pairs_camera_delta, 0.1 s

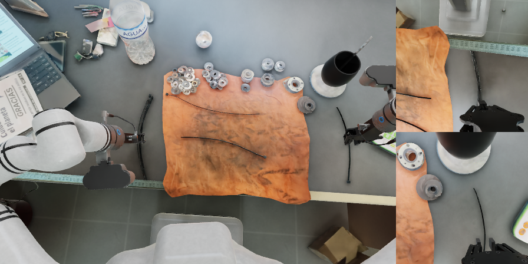R 427 25 733, 2 36 93, 100 2 -3, 22. L -169 21 737, 15 4 99, -99 8 15, 3. Camera 739, 1 -26 -96

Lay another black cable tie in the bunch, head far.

R: rotation rx=+0.0 ry=+0.0 rz=+0.1 grip=+1 | L: position x=+0 y=+2 z=+6 rotation rx=+0.0 ry=+0.1 rz=+0.1 grip=-3
